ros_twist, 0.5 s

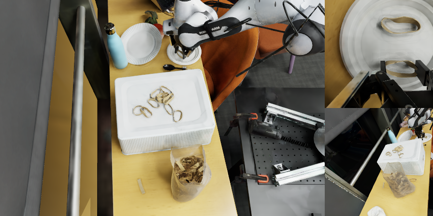R 597 -450 21, -1 -2 -100, -76 65 0, 50. Camera 656 355 1009, 2 -45 -89, -100 -4 0

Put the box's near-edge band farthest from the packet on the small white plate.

twist: {linear: {x: 0.000, y: 0.000, z: 0.000}, angular: {x: 0.00, y: 0.00, z: 0.00}}
gripper: {position: 0.009}
